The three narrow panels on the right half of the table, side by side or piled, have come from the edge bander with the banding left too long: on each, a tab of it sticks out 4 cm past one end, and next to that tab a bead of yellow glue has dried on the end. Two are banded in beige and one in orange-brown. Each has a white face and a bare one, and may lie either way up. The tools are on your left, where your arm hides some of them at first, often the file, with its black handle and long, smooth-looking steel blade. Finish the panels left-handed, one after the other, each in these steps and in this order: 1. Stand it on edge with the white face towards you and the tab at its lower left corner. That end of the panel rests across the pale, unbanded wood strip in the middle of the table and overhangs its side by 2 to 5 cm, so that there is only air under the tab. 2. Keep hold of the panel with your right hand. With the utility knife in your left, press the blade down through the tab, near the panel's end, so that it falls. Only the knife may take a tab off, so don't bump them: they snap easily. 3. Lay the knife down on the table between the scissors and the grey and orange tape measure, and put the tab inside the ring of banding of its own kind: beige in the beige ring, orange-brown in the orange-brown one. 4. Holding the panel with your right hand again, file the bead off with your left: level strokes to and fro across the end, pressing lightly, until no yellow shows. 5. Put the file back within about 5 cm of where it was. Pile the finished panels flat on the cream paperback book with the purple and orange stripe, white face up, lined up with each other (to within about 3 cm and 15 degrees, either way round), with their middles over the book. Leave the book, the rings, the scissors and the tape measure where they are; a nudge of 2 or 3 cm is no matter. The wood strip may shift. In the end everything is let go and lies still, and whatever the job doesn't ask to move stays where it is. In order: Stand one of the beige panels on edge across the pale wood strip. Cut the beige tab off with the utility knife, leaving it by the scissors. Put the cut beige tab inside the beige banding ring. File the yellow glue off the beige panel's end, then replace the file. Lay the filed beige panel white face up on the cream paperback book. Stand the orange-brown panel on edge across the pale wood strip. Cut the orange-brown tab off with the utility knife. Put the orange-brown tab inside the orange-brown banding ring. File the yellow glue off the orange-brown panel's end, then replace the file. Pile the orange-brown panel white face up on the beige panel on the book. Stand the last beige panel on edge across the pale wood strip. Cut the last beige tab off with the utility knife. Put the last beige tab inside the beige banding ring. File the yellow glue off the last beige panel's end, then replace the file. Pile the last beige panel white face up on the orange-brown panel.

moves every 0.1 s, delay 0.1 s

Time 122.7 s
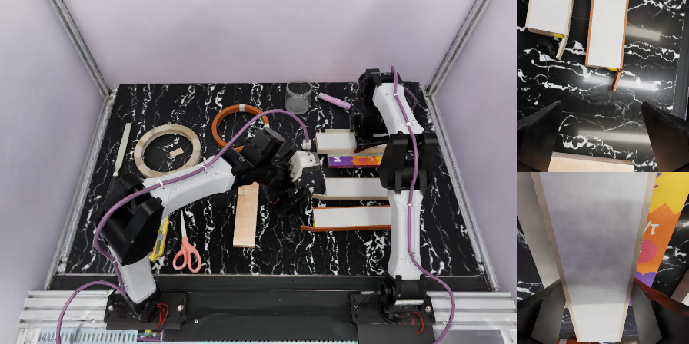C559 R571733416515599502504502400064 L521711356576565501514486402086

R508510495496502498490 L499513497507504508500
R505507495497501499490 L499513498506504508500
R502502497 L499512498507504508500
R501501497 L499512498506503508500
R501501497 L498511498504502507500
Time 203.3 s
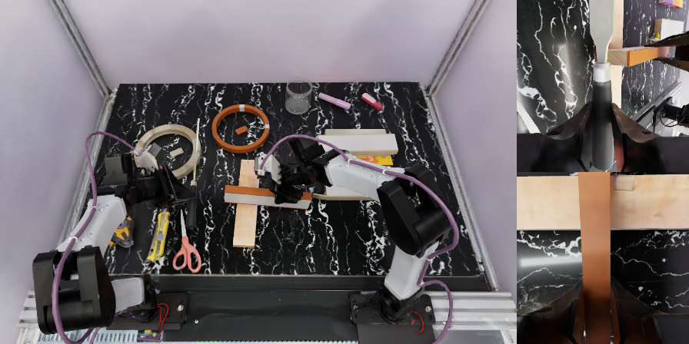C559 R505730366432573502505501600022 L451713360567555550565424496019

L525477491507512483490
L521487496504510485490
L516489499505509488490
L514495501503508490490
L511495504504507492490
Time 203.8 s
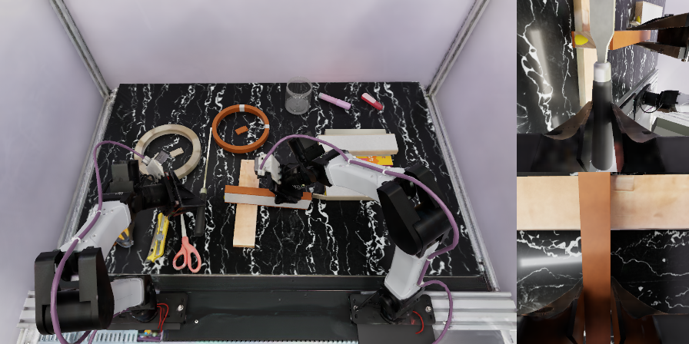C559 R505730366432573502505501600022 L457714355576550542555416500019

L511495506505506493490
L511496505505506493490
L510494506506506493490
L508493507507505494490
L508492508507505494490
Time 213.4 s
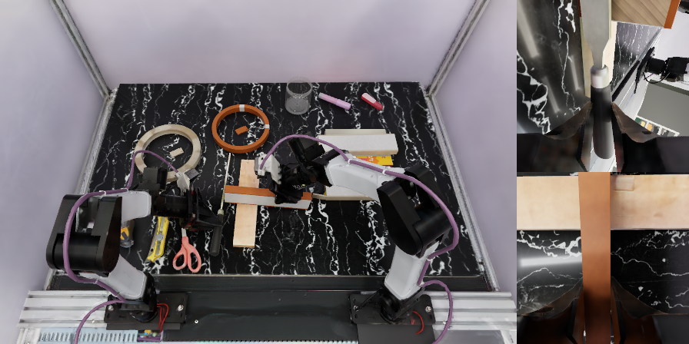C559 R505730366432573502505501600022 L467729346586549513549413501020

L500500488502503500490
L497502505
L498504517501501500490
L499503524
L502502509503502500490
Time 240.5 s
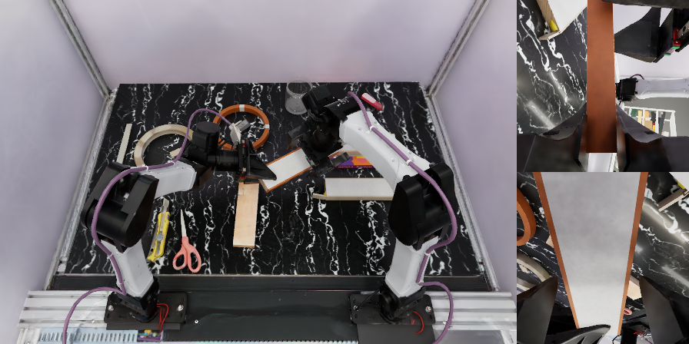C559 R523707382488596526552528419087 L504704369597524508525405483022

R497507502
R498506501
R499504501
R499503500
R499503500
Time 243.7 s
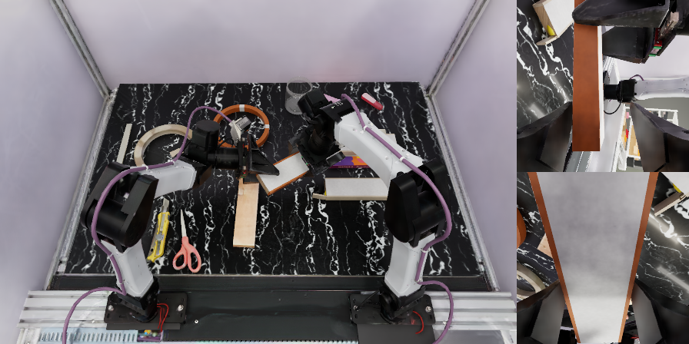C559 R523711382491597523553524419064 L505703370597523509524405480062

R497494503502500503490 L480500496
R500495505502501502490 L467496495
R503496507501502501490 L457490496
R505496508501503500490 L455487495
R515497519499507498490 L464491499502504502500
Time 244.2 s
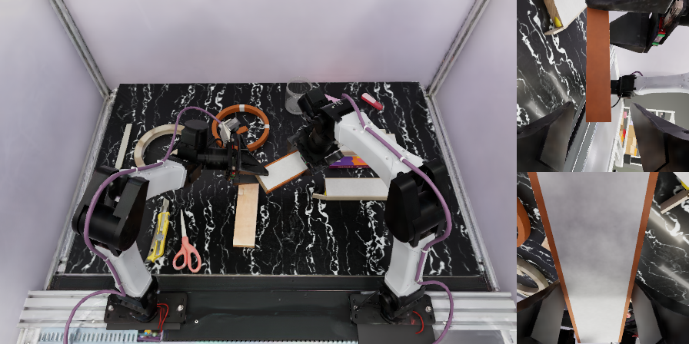C559 R521709383489596525553527420064 L496702370597524510525405482062

R526502527497511496490 L474496504502507505500
R534507533494513494490 L481499509502509507500
R541518531491515492490 L488499515503511508500
R544524526489515491490 L491506515502513509500
R545524522488516491490 L494511514500514510500
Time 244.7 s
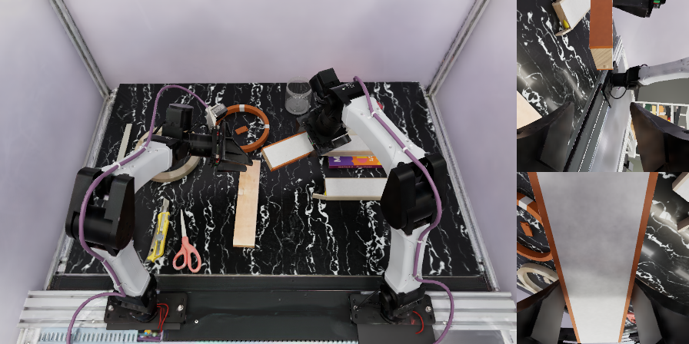C559 R528705396491595528544529415064 L488697375595529506530409472062

R537519514490513492490 L494511506498512507500
R538518513490513492490 L492507499498513506500
R541520511489513492490 L491504495498514506500
R546522514489514491490 L491499499500515505500
R541523509490513492490 L491500497499512504500
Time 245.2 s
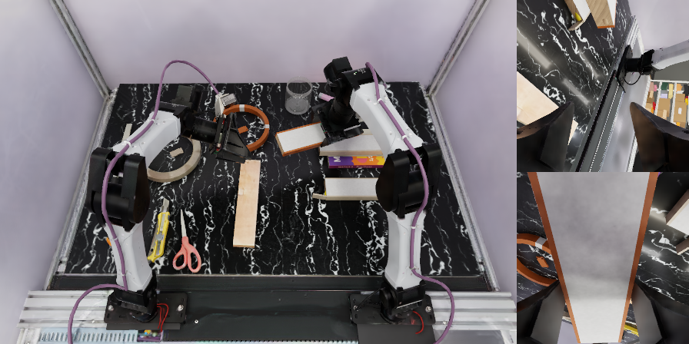C559 R539707406498597525533524409064 L487697381592538493533413463062

R545525505489513491490 L490501490497512503500
R545524503488513492490 L489500487496512503500
R549523508488514492490 L489497490497513502500
R543523505489512493490 L490499491497510502500
R546527499488513492490 L491501490495507502500
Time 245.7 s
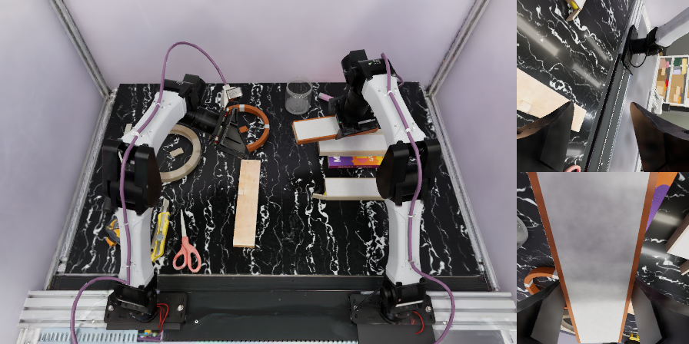C559 R552710414505598521521519404064 L486695381589541481528416453062

R546528494486513492490 L492503490494504502500
R548526496487514492490 L493502494495502502500
R541524496488512493490 L494504497496501502500
R537532490487510493490 L495505498496500502500
R529536486486508494490 L496506500496499502500
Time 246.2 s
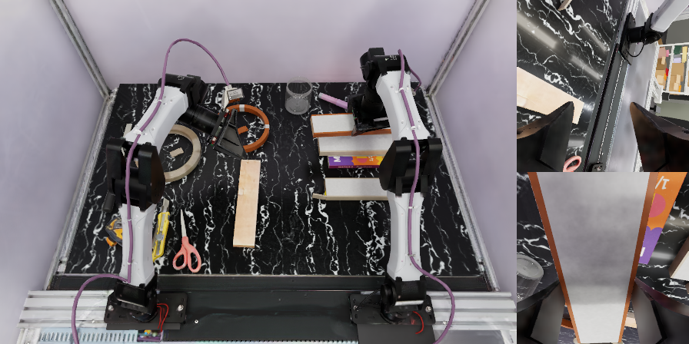C559 R566714418511598515509514401064 L485694379588541476526416452062

R523537486486506495490 L496505501496499501500
R520537487486505495490 L496505501496499501500
R517537487487505495490 L497504501497499501500
R515532487489504495490 L499502500
R512526487490503496490 L500499500
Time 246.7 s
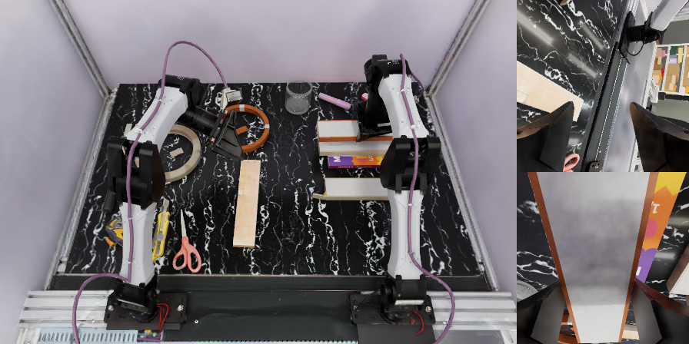C559 R570721418512599508505508400064 L484696379588541475527415455062

R512526487491503496490 L501498499
R512526487491503496490 L501498499
R512527487491503496490 L501498499
R512525488492503496490 L501498499
R511524489492503496490 L501498500
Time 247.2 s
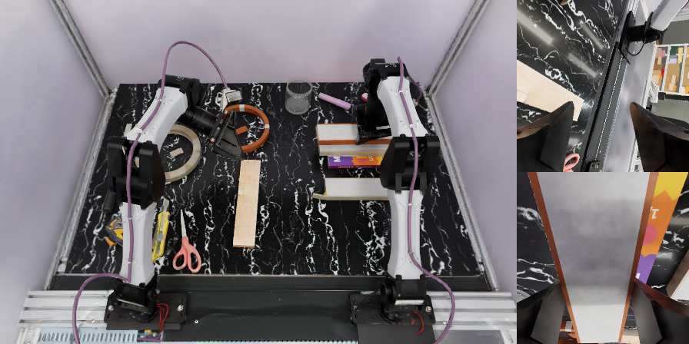C559 R570725417512599506505506400064 L484696379588541475527415455062

R511523488492503496490 L501498500
R512519488492503496490 L501498499
R512519487492503496490
R512519486492503496490
R511519486492503496490
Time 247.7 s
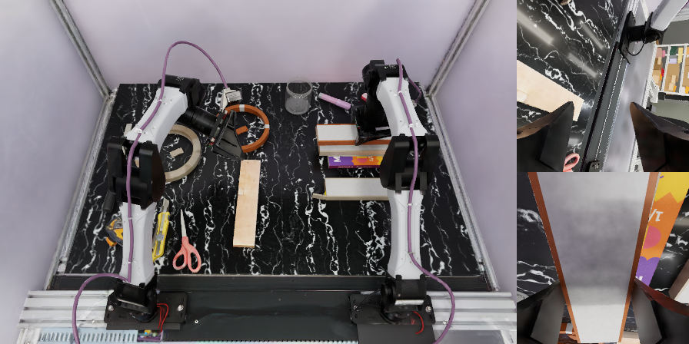C559 R570726418512599507505506400064 L484696379588541475527415455062

R512518486492503496490
R511512488493503496490
R508508491495502497490
R504507492495501498490
R501507493496500499490
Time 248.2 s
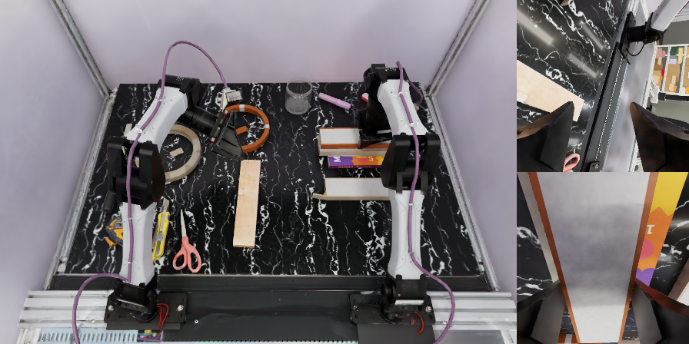C559 R573729416516599503502503400064 L484696379588541475527415455062

R499506495497499500490
R498503497
R498501498
R498501498
R498501498
R498501498
R498501498
R498500498
R498500498
R499500498
R499500498
R499500498
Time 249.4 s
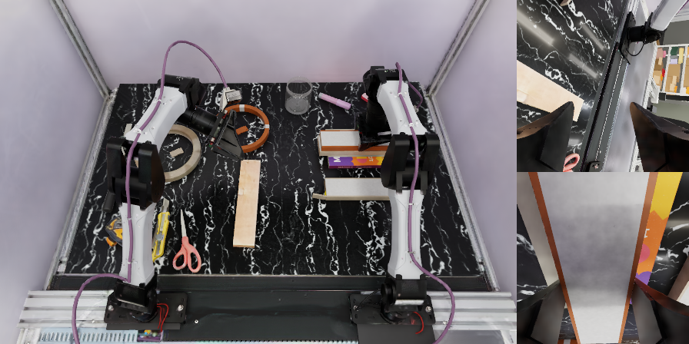C559 R573731415516599501502501400064 L484695379588541475527415455062

R499500498
R499500498499500500524
R500500498499500500524
R500500498499500500522
R500498503
R500498506
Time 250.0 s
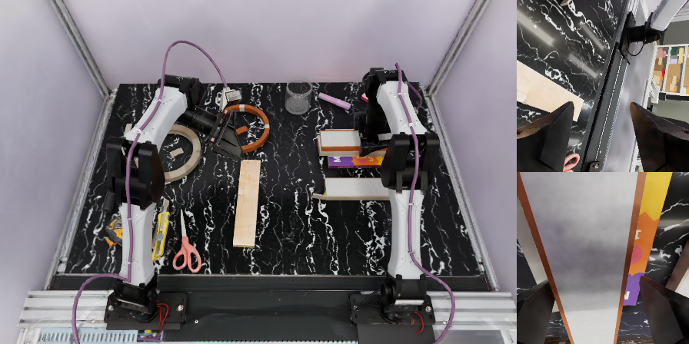C559 R574731413516599498502497400087 L484695379588541475527415455062

R500497507
R500497507503501500500
R500496507503500500500
R500495507503500500500
R500481505506500500500
R500468504507500500500
R500465503507500500500
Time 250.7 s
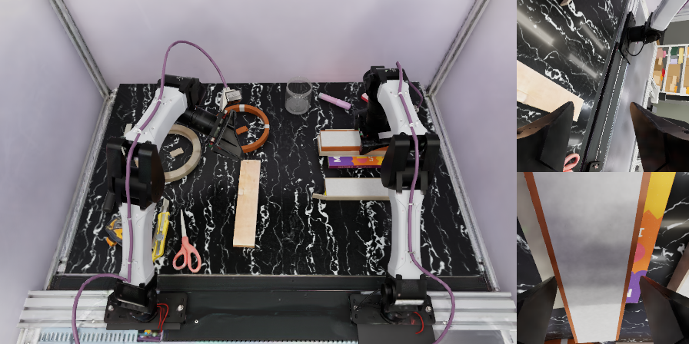C559 R574730414516599499502499400087 L484695379588541475527415455062

R500454503510500501500
R500445503512500501500
R500446501511500501500
R499451501510499501500
R501462490506499501500
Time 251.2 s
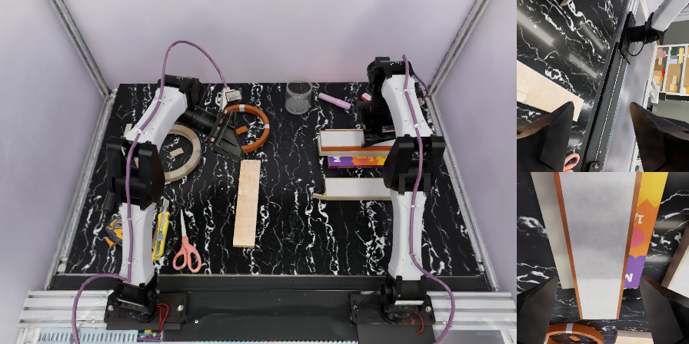C559 R573720415516598506502506400087 L484695379588541475527415455062

R504470478503499502500
R507478463500500503500
R509482460500500504500
R511488461501501505500
R508491478504501504500
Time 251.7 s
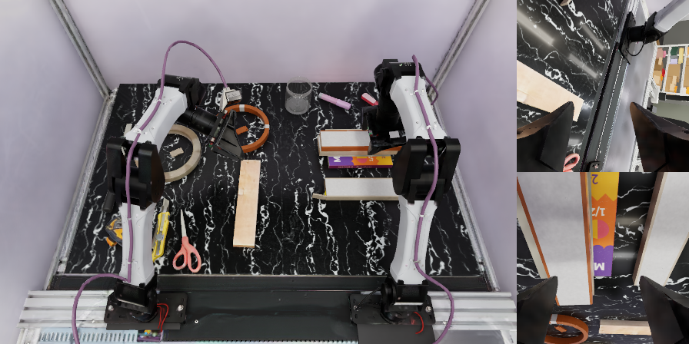C559 R575714402515599501503501400087 L484695379588541475527415455062

R505498477503500504500
R503501476503500504500
R503505466502500504500
R504499475503501503500
R504499481505501503500
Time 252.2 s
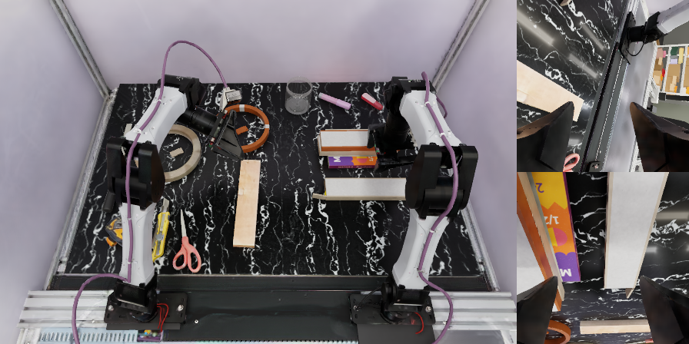C559 R577717388512599496502496400087 L484695379588541475527415455062

R502501488505500503500
R501507484503500503500
R501506485503501503500
R502503489504501502500
R502499494505501502500
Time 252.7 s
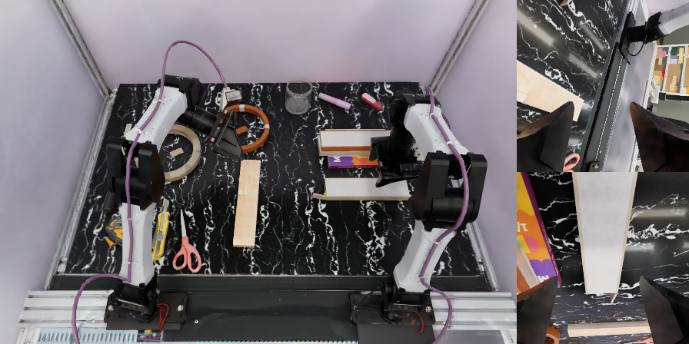C559 R578721380510599495502494400087 L484695379588541475527415455062

R502500498505501502500
R501502500505500502500
R501504500504500502500
R501505500504500502500
R501504501504501501500
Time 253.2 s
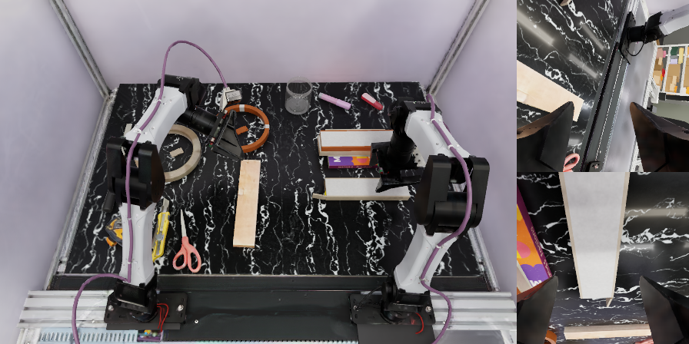C559 R578723378509599495502495400087 L484695379588541475527415455062

R501502501504501501500
R501498502504501501500
R501496503504501501500
R501495502504501501500
R501495501503501501500
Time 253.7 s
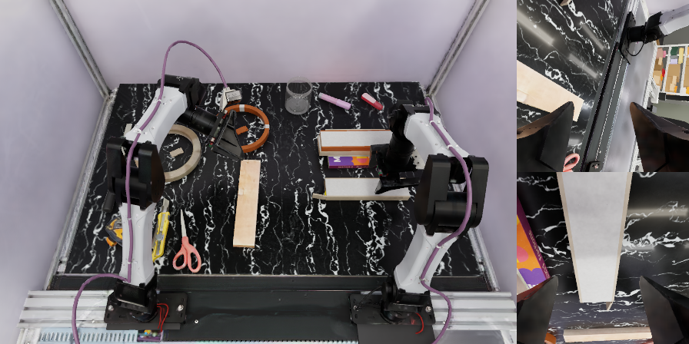C559 R578725378509600496502496400087 L484695379588541475527415455062

R501495501503501501500
R501495501503501501500
R501497500
hold
hold
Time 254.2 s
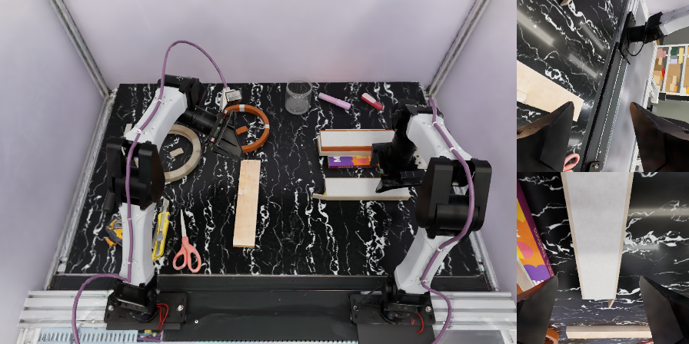C559 R578723378508600499501499400087 L484695379588541475527415455062

hold
hold
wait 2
R499510500
R499519500
R499528501
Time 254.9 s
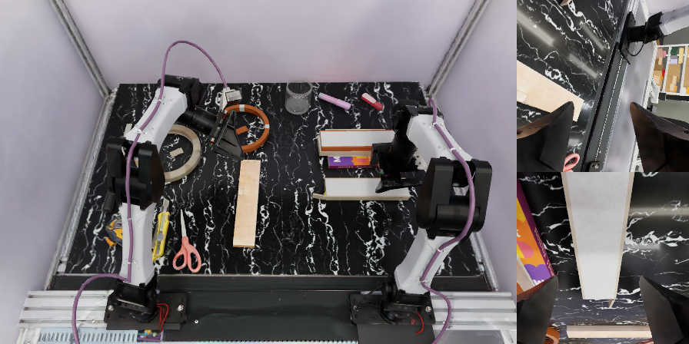C559 R578724378508600499501499400087 L484695379588541475527415455062

R499530503
R499529505
R499528505
R499521504
R499519504
